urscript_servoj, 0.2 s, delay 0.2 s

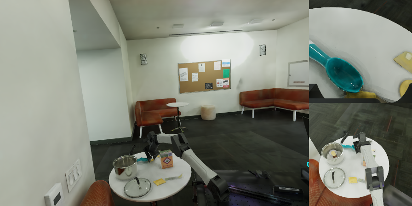R joints -45 155 143 -41 -6 -8, 452 -431 13, 50 -35 -79, -58 -82 0, 51. Camera 138 696 646, 21 -97 -14, -98 -20 -9
servoj([-0.7791, 2.7118, 2.4979, -0.7088, -0.0978, -0.1314])
rq_move(81)

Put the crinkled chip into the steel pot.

servoj([-0.7793, 2.7148, 2.5077, -0.7307, -0.0999, -0.1311])
rq_move(116)
